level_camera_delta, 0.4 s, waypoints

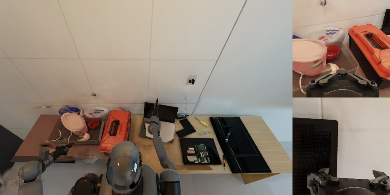R 132 990 832, 17 0 99, 1 -100 0, 103. L -522 1001 420, 29 58 76, 93 1 -36, 0. Camera 1269, 2 74 67, 100 -3 0

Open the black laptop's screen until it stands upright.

R509517462494500500449
